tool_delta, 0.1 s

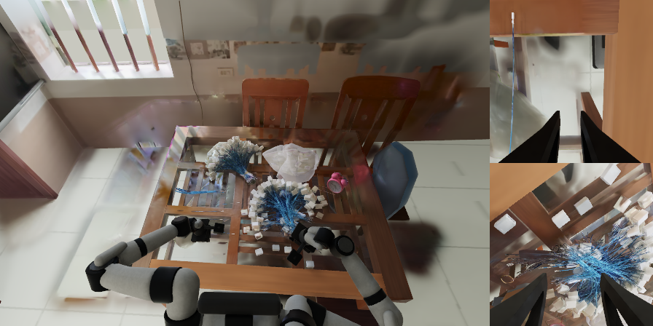R 205 995 432, -16 95 26, -80 -28 53, 45. L -179 1116 497, 26 97 -2, -8 0 -100, 17. Camera 1218, -1 76 65, 100 1 0

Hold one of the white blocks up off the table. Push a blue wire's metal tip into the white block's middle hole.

R502506527500509515501 L499488509499508501502
